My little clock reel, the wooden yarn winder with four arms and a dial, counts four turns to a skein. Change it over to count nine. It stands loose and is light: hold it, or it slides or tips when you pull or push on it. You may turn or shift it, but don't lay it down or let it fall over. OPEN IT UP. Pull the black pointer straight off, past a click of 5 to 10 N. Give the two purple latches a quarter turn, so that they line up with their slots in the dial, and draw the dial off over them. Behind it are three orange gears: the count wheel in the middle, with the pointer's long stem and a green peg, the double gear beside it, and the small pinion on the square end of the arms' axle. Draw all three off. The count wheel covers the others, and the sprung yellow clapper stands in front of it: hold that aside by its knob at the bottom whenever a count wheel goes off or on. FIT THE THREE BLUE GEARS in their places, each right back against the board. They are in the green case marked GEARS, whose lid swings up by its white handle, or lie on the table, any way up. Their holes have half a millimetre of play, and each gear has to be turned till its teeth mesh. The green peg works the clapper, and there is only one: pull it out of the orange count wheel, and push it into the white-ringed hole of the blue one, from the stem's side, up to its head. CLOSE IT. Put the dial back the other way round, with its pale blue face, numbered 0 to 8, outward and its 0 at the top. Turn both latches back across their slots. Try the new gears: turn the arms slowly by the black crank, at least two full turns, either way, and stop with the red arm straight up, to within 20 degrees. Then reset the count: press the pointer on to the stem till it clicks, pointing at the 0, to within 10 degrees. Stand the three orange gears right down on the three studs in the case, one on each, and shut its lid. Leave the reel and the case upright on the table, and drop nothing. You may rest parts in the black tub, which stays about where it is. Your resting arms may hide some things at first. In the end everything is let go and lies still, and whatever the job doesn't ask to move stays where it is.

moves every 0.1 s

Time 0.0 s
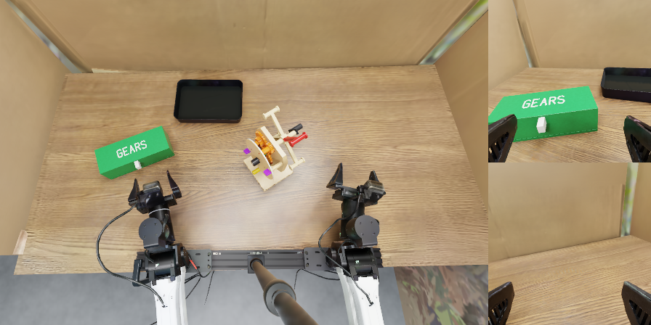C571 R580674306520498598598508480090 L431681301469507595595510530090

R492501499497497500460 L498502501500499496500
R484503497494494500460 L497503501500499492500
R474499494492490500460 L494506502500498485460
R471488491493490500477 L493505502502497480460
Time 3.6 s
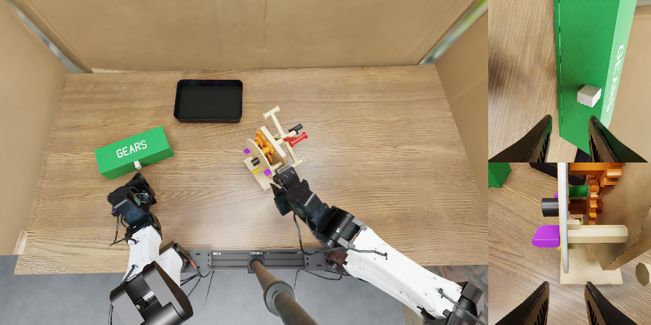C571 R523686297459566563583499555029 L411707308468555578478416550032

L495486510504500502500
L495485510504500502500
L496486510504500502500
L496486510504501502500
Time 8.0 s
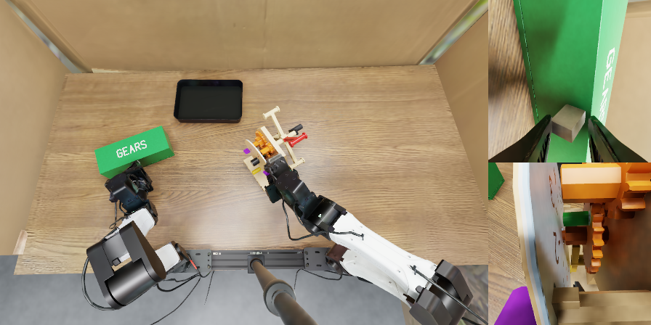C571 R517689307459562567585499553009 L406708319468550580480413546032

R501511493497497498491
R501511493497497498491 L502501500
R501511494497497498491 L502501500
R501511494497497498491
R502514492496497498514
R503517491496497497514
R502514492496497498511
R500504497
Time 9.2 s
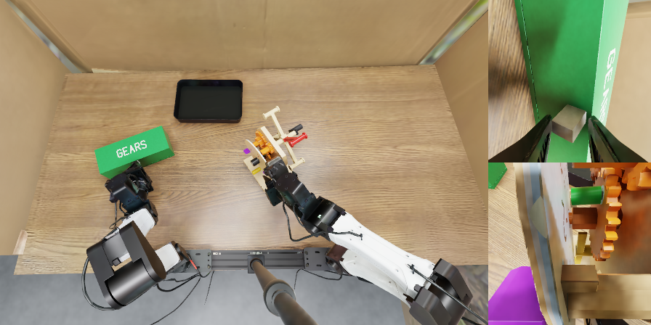C571 R517693305458565563583499556022 L406708319468550580480413546032

hold
hold
R500498501
R500498501
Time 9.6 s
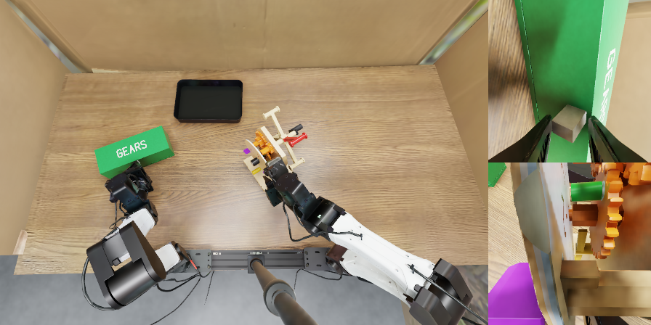C571 R517693305458566563583499556022 L406708319468550580480414546032

R499497501
R499497501
R499497501
R499497501
R499497501
R499497501
R499497501
R499498501
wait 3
R500500500501501500492
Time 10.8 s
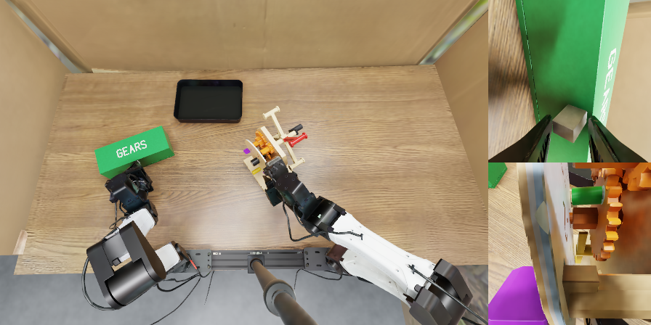C571 R517693305458566563583499556020 L406708319468550580480414546032

R500500500501501500492
R501500500501501500488
R501500500501501500490
R501500500501501500493
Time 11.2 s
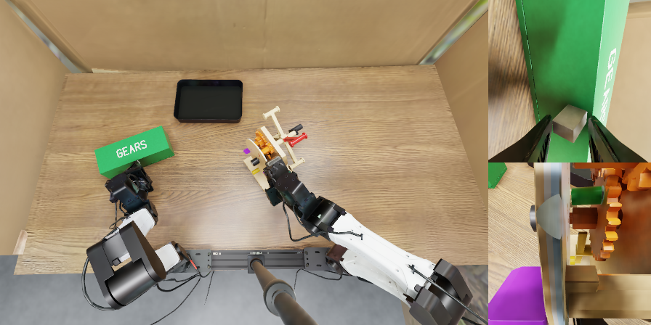C571 R517693305458566563583499556004 L406708319468550580480414546032

hold
hold
hold
hold
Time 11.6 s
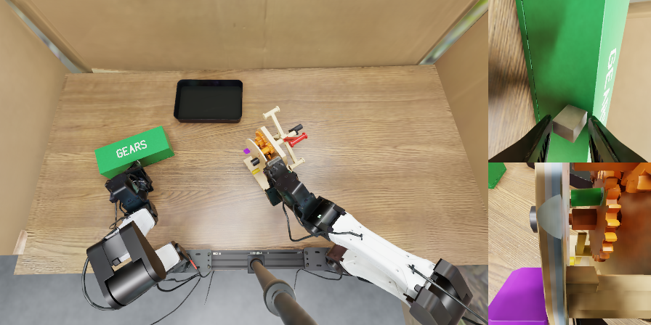C571 R517693305458565563583499556004 L406708319468550580480414546032

hold
hold
hold
R503497504500497501497 L499495503498500499500
R504493508501493501497 L497489505496500498500
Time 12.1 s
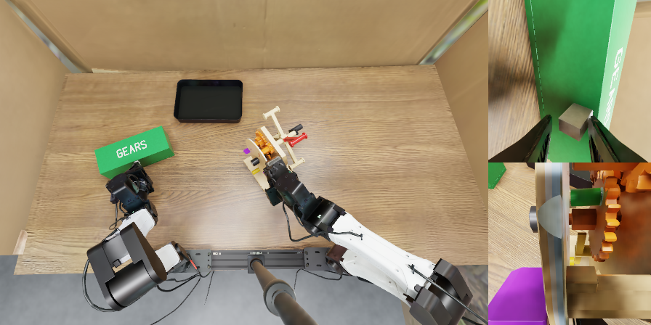C571 R517693305458565564583499556004 L407709318469553579479415548032

R506493511502488501497 L493477513496500498500
R508492513503485501497 L491470520496500498500
R509492514504483500497 L487463528496500499500
R508493513504480499497 L483458532496500500500
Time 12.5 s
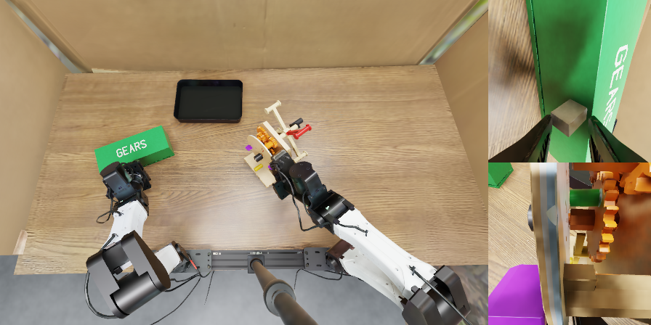C571 R521692309452564559578500563004 L407707320474565571473424560032

R508495513503478499497 L480456538496499501500
R507496514503476499497 L478457544496499501500
R507496515502475499497 L478465544494499500500
R507495516502474499497 L478472543493498499500
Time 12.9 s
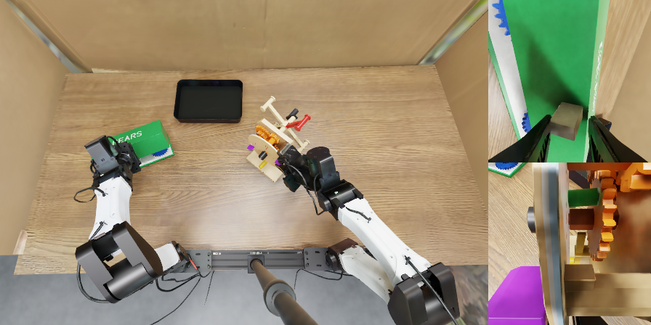C571 R526693314442565548563499578004 L403696331478575563471434569032

R506492518504473500497 L478478543493498499500
R506493518504473500497 L478482544493498499500
R506494518504472501497 L478489544492498498500
R506495518505472501497 L478493544491497498500
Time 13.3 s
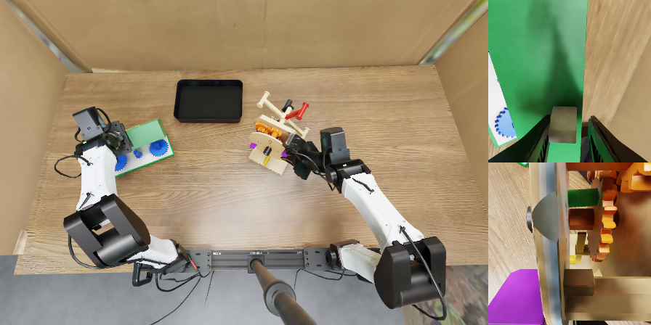C571 R530692320434567533545500589004 L398692342483583552469445577032

R505496518505472502497 L478499543491497498500
R505496518505472503497 L479502542492497498500
R504496518506473504497 L481505537493498499500
R504496519506473504497 L483508533494498499500
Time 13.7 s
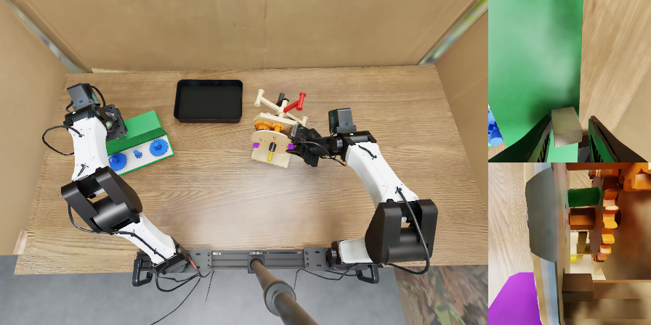C571 R535692326429569516524502597004 L393693353487590542466456583032

R504496520507475505497 L486507525496498500500
R502497520508477505497 L489506520498498501500
R499497514507482506497 L492504513
R498496512506485506497 L493503510
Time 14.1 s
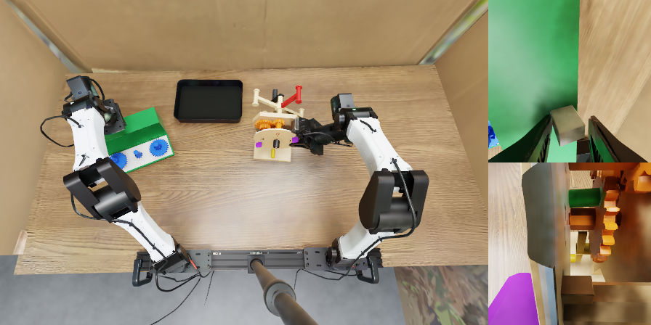C571 R537692331428569503505500600004 L391695357488591539466459585032

R498497511504487506497 L494502508
R498497511503488506497 L494502508
R497497509503490506497 L496503505
R497497509503491506497 L497502503
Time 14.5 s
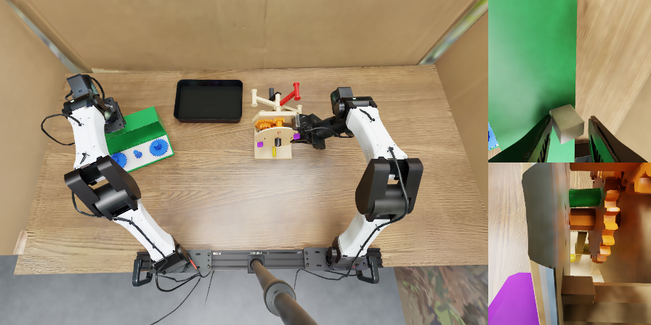C571 R538692334428569497495499600004 L390695359486591539465459584032

R498497509502491506497 L498502502
R498497510502490506497 L498501501
R498497508502492506497
R497497506502494507497
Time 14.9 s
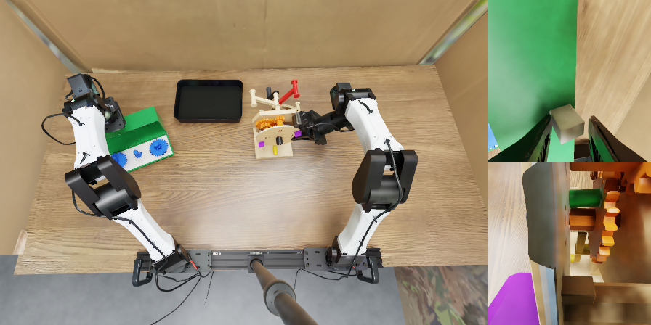C571 R539692336428569492487498599004 L390695359486591539465459584032

R496497504501497506497
R496497502500498506497
R496497502500499506497
R496498502500499506497
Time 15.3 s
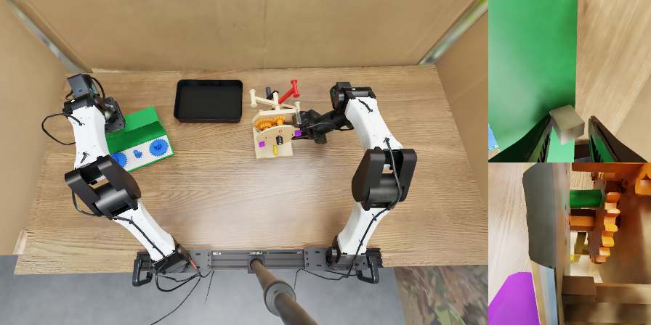C571 R539692337428569492486497599004 L390695359486591539465459584032

R496497501499499506497
R496497501499500505497
R496497501500500504497
R496497500500501504497
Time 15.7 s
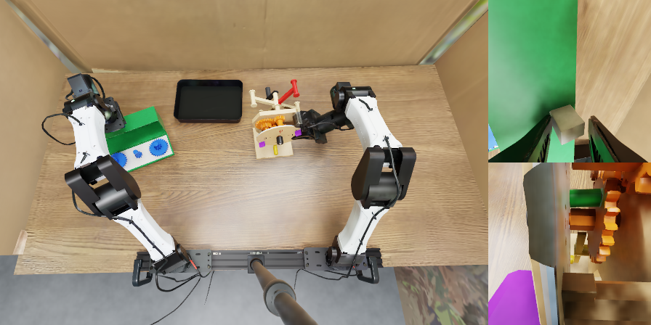C571 R539693337427568491485497599004 L390695359486591539465459584032

R496497500500501504497
R496497500499501504497
R496497499499501504497
R496497500499500503497
R496498499
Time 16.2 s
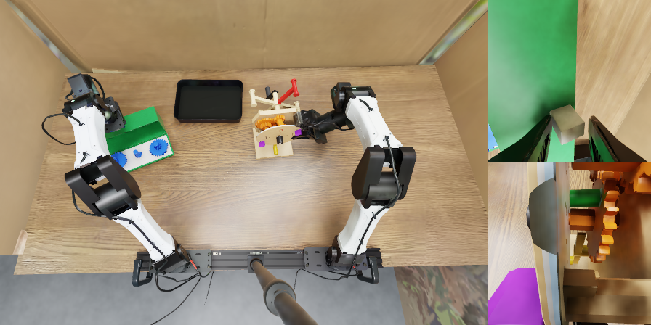C571 R539692337426566491485497599004 L390695359486591539465459584032

R496498500
R497498499
R497498499
R498498499
R498498499
R498498499
R498499500
R498499500
R498499500
hold
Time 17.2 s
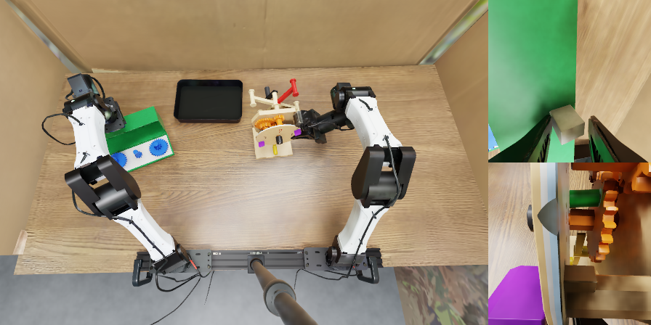C571 R538692337425565491485497599004 L390695359486591539465459584032

hold
hold
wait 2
R501498501
R501499501501501500523 L499488501502500501500
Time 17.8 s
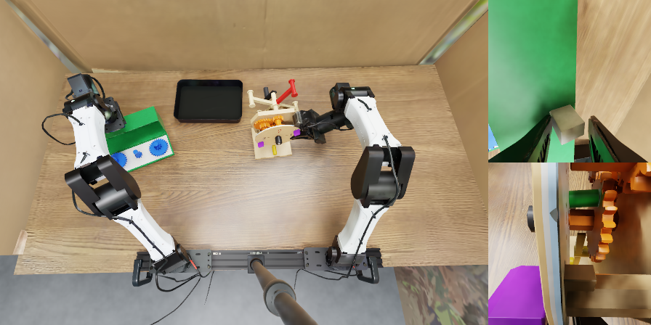C571 R538693337425565490485498599004 L390695359486591539465459584032

R502500501500500500523 L499476501504500502500
R504502500500500498515 L505469498504501504500
R512508501501501494500 L513463495503503507500
R518505502501501493500 L525461492503507512522
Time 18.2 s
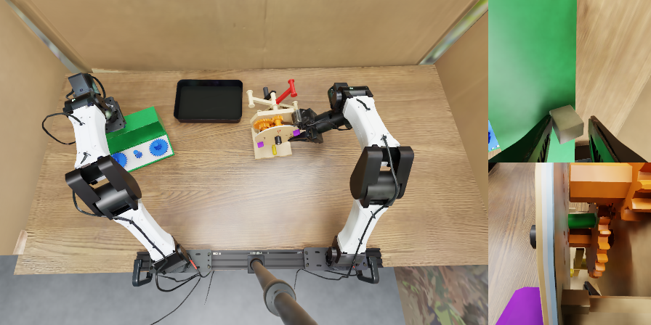C571 R535690337421560489485497599025 L391693359483591538466458584037

R523501503501501493500 L538460490503511516522
R523501503501500493500 L534471488501510512511
R529501506502501494500 L534486483497510512500
R533501507502501494500 L535496478495511514500
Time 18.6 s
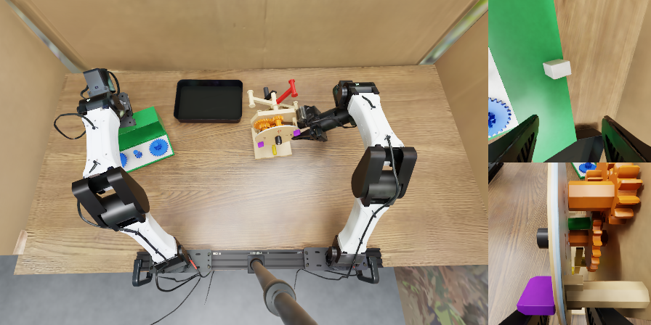C571 R538686337420559489486500599025 L401686358474587543481452586053

R532504506502501494500 L529497477494509512500
R533515506498505495500 L534492479496512514500
R533528502491509496500 L533491478497513516500
R529529500490508494500 L527494479496510513500
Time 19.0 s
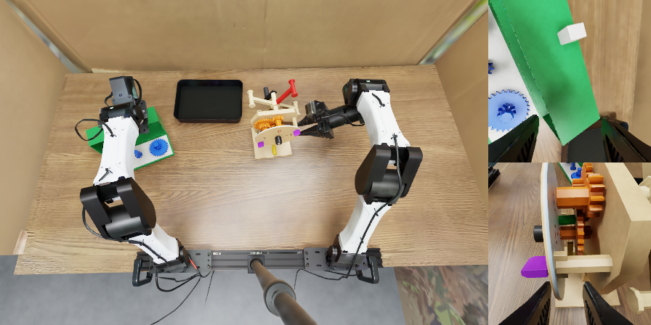C571 R542683339416555494492499600025 L412687353467584543498454589053

R527532497485509495492 L528494481497512514500
R526534496481511495492 L528495482499513516500
R525538495477513496486 L535496479499515519500
R526541496474515495488 L537495480499516520500
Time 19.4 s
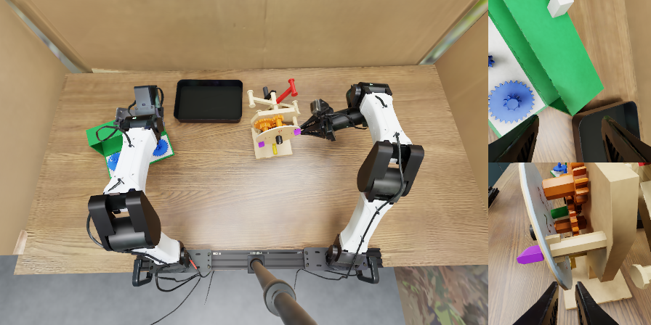C571 R545686340413549495502513599010 L423687351460578549518454587053

R526541498473514494490 L535495480499516521500
R523540499472514494494 L533496479499516521500
R522543500470513492495 L533497479499516522500
R521546500468513491495 L532497479500516522500
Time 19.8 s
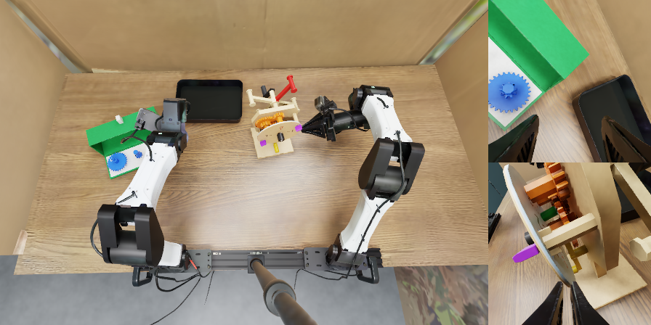C571 R545686341409541498512531594005 L436687349455567560541456580053

R521550501465512489495 L532498479500516522500
R520555501464511487495 L531498478500515523500
R520561500462510485496 L533497478500515523500
R520567499461509482496 L533497478501515523500
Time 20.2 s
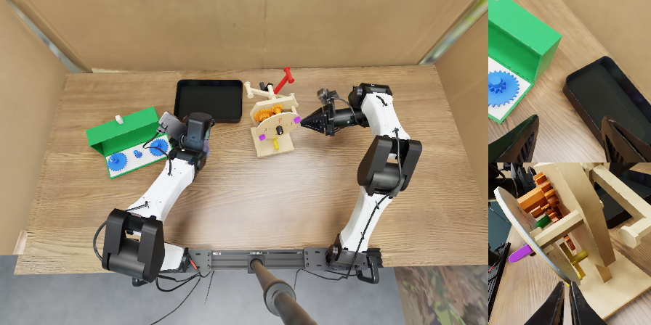C571 R545687346406535500521554582002 L449686346454554571563463568053

R521569494467504480500 L519498481499510517500
R517549495472505483500 L519498480499510517500
R500500500500500500500 L500500500500500500500
R500500500500500500500 L500500500500500500500
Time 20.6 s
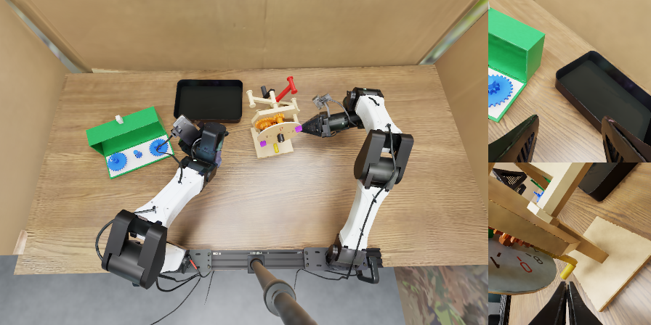C571 R546695346408538497526570567000 L456686343455547576572469562053

R503504498 L497500501
R508511496500499494500
R511514495499498492500
R512515495499498491500
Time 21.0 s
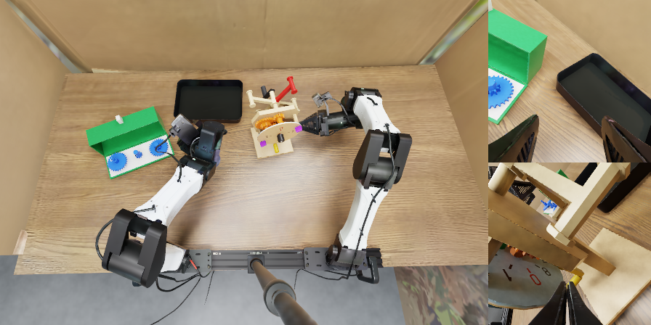C571 R543692347405532498522570568000 L454686344454547575571468563053

R512516494499497490500
R512516494499497490500
R513520495496499490500 L510500495501504503500
R512522497492501490500 L520500491502506506500
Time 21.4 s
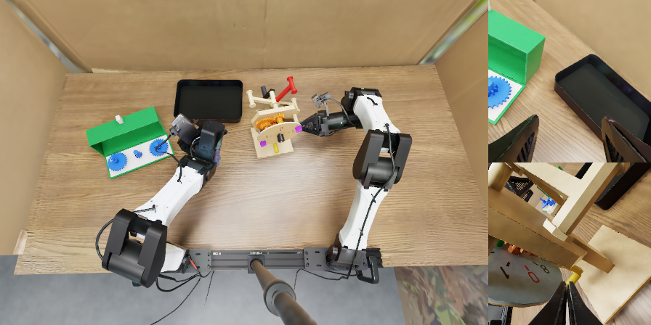C571 R543694347406534498523570568000 L456685345455545577571466562053

R511524498487504491500 L530502483503509510500
R512526497482506491500 L533505475502510514500
R511526495481507492500 L526503476502508514500
R509527495480507491500 L525500476503507515500
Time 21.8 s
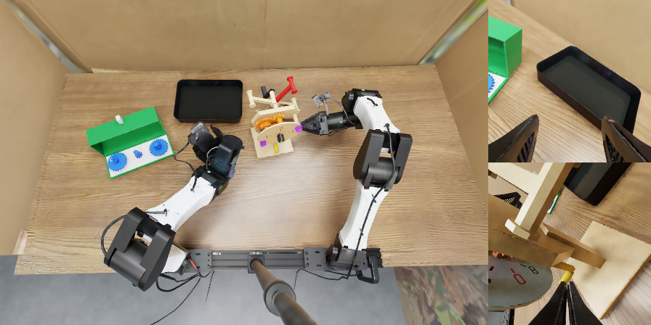C571 R544696349407536500528574561000 L468687340460538583580470552053

R507528496479506491500 L526498475505507515500
R506527497478506491500 L530501473504508516500
R506525496482505492500 L516503479501504514500
R505528498483504491500 L516506481501503514500
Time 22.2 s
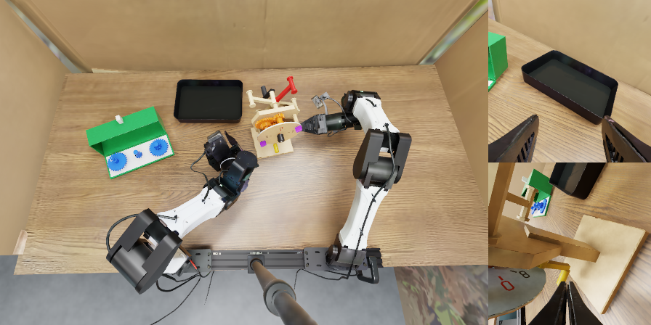C571 R545700350408539500535582546000 L480684334466526590587473541053

R503529499482504489500 L522508480503503514500
R500532501481505488500 L531511476503506515500
R500528501485503489500 L519511480500503515500
R497526502484503489500 L518510482500502515500
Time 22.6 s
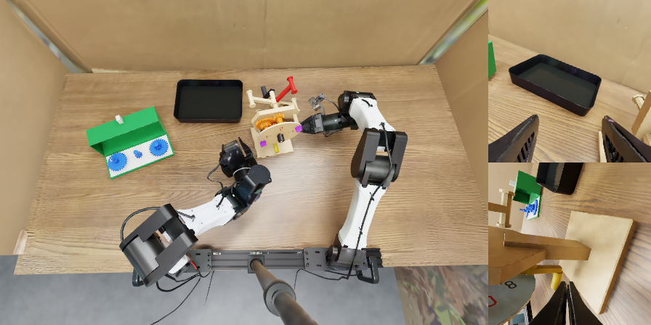C571 R544704351410543499540585533000 L490684330470517594591477534053

R496528504484503488500 L523507483502502513500
R495531506483504487500 L532508480502504514500
R497528503486503488500 L522507485500503513500
R497528503487503487500 L523504488500502513500
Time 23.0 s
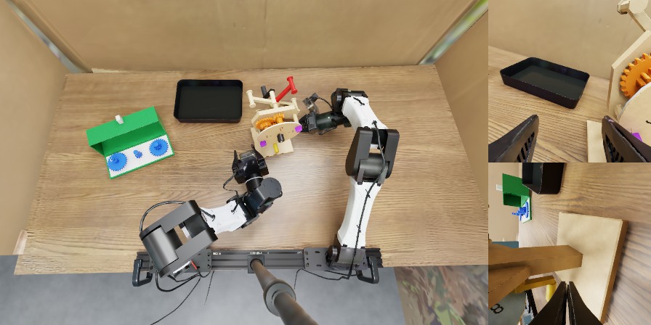C571 R541709353412548496546586521000 L500686325473511596594483529053

R495528505487503486500 L530499491502502511500
R492530507487503485500 L540499490503503511500
R495527504489502487500 L529500492501502511500
R498527503490502488500 L528501493499502512500
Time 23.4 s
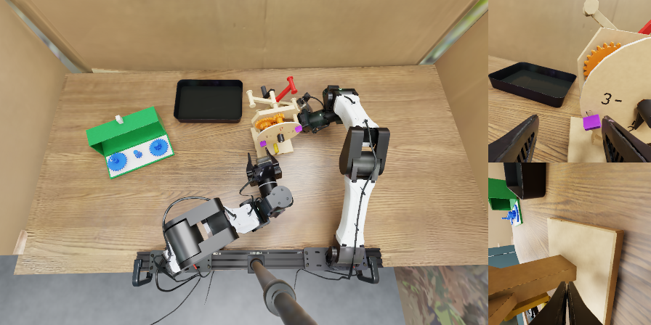C571 R537713355416553492552585512000 L511685322475505597596487525053

R500527504492502488500 L533499494499502511500
R499529503493501488500 L543498493500504509500
R500525501494501489500 L531500494500503508500
R503525500496500491500 L530501496499503509500
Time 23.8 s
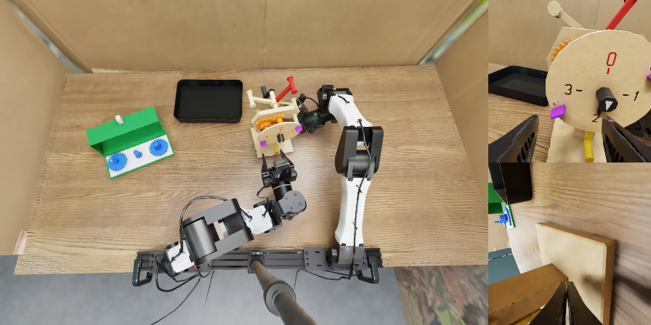C571 R534717356418556490556583507000 L522685321478502598597491522053

R506525500498500492500 L534501499498503510500
R507524500498500493500 L530501498498503508500
R508525498498500493500 L519501505499503507500
R508527498498500493500 L508502512499502505500
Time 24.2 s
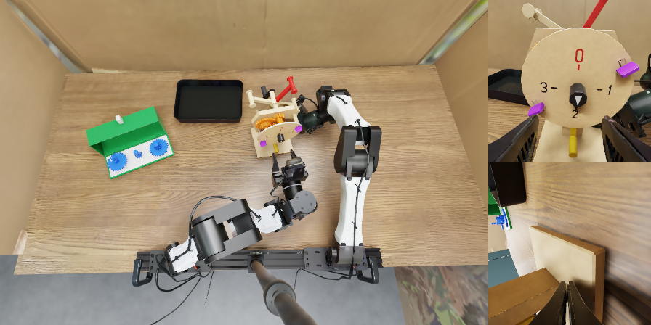C571 R534719357418557491556582508000 L530684321480502598598496520053

R509528496497500492500 L506503511499502505500
R510529493495500491500 L504502508499502504500
R514536490494500488500 L504502505499502503500
R516543488493499486500 L505502504499503503500
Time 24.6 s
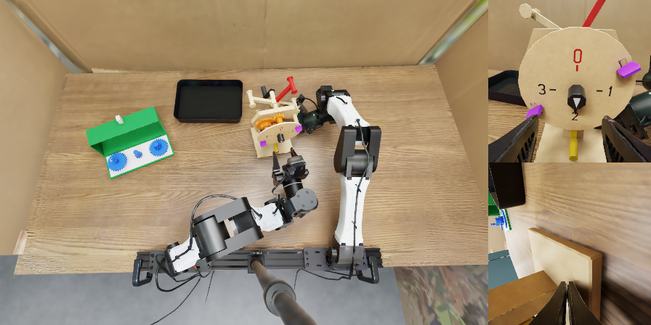C571 R534720358418557492556582508000 L530684322479502598598498521053

R517544487493499486500 L504502504500503502500
R518548486492499484500 L504502504500503502500
R520553485492499483500 L504502504500502502500
R522556484491499482500 L503501503
